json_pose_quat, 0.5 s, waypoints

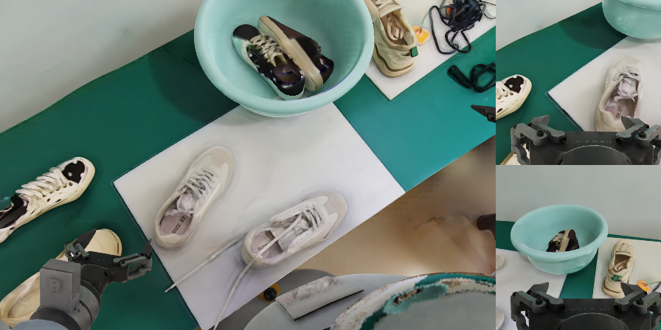R 300 -436 280, 73 35 -59, 41 -91 -3, 103. L 325 230 134, 55 -35 -76, -53 -85 1, 103. Camera 126 66 952, 28 -11 -95, -37 -93 0
{"right": {"position": [0.300, -0.436, 0.280], "rotation": [0.107, -0.873, -0.182, -0.440], "gripper": 0.103}, "left": {"position": [0.325, 0.230, 0.134], "rotation": [0.098, 0.904, -0.255, 0.329], "gripper": 0.103}}

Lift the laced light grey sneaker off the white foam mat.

{"left": {"position": [0.352, 0.114, 0.111], "rotation": [0.087, 0.878, -0.435, 0.179]}}
